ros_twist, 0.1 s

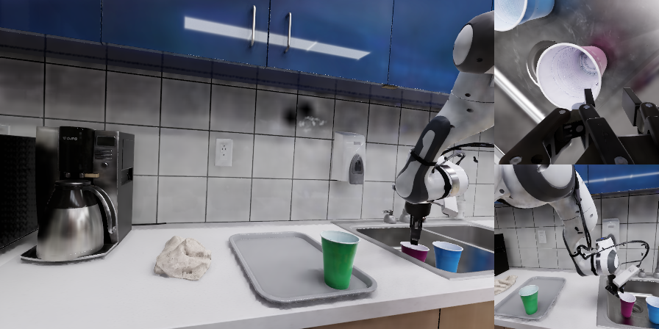R 594 -393 36, 22 -27 -94, -60 72 -35, 34. Camera -61 439 311, 96 -28 -4, -27 -96 5

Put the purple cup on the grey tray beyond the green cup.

twist: {linear: {x: 0.002, y: 0.004, z: 0.002}, angular: {x: 0.00, y: 0.00, z: 0.00}}
gripper: {position: 0.034}
